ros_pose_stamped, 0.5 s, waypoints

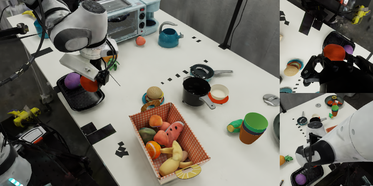R 406 87 128, -6 21 -98, -30 93 22, 77. Camera 56 -538 770, 50 49 -71, 70 -71 0
pose: {position: {x: 0.4057, y: 0.0869, z: 0.1284}, orientation: {x: 0.152, y: -0.982, z: -0.109, w: 0.013}}
gripper: {position: 0.0772}

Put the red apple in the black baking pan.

pose: {position: {x: 0.3891, y: 0.1314, z: 0.0474}, orientation: {x: 0.139, y: -0.985, z: -0.102, w: 0.013}}
gripper: {position: 0.0363}
